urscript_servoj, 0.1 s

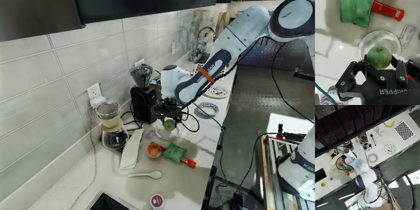R joints -35 34 31 -114 -26 140 94, 597 -46 52, -2 1 -100, 99 14 -2, 70. Camera 348 574 640, 39 -74 -55, -90 -44 -3
servoj([-0.6148, 0.5904, 0.5452, -1.9947, -0.4517, 2.4431, 1.6363])
rq_move(51)

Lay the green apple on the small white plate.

servoj([-0.6057, 0.5942, 0.5384, -1.9868, -0.4604, 2.4552, 1.6441])
rq_move(95)
